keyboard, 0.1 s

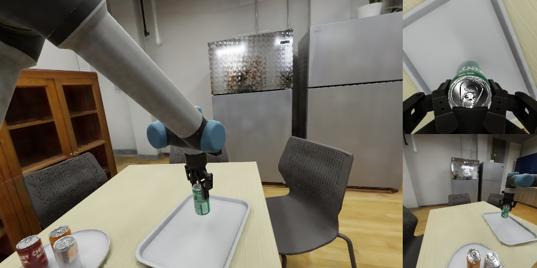R -40 363 634, 1 100 1, 60 0 -80, 54. Camera 507, -2 23 97, 99 10 0

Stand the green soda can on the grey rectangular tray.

> d12 f7 w2 x40
